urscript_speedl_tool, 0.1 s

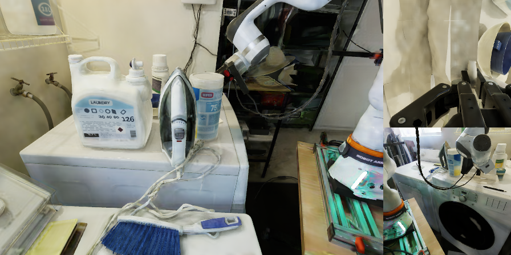R 50 274 799, -75 64 -20, -62 -77 -13, 9. Camera 353, 2 48 88, 100 -4 0

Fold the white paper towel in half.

speedl(in_tool([0.003, -0.030, -0.034, -0.03, 0.02, 0.02]), a=5)
rq_move(255)
